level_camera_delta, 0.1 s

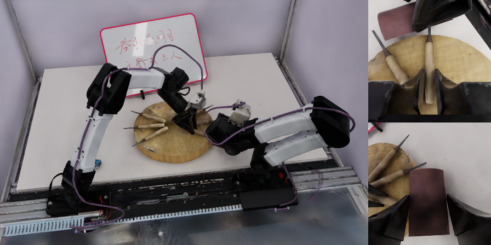R 142 971 962, 1 37 93, 94 33 -14, 66. L 35 977 986, 69 63 -36, -45 -1 -89, 15. Camera 1041, 0 69 72, 100 0 0

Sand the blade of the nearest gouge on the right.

R489502501499495503480 L489527492497500510485
